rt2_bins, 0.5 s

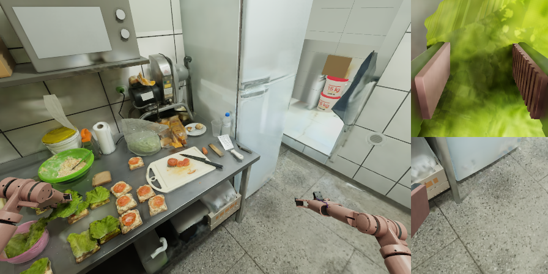R 570 -463 84, 73 -1 -68, 1 -100 2, 81. L 515 628 139, 43 24 -87, 48 -88 -1, 41. Base. Camera 54 -1 818, 81 1 -58, 0 -100 -1

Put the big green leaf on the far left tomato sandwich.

0 128 128 128 128 128 128 0 203 68 128 126 129 60 141 128 128 128
